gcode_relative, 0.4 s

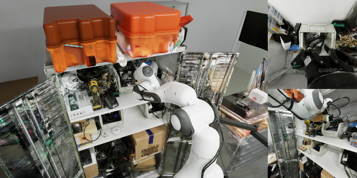R 774 -46 177, 79 -13 -60, 16 99 0, 52. Camera -259 491 868, 73 -38 -56, -46 -89 0

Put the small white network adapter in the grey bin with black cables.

G91 G1 X0.5 Y0.0 Z0.3 A0.0 B0.0 C0.0 S51.8
